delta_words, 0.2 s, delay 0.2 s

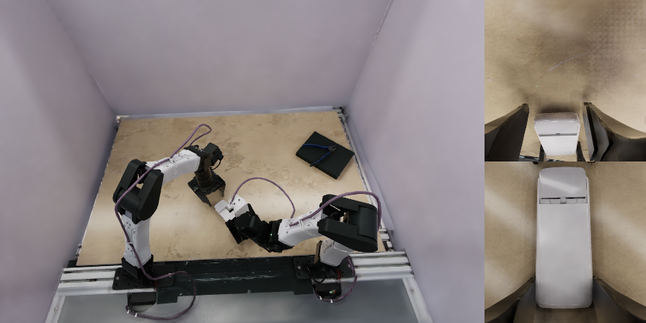R -30 926 346, -54 60 59, 74 0 67, 54. L -125 923 454, 5 100 -3, 75 -2 66, 59. Camera 945, -1 83 56, 100 2 0

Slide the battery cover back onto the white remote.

R right 4 down 7 near 5 tipnear 1 ccw 1 tipright 2 close 40 L left 2 near 1 tipaway 0 open 1
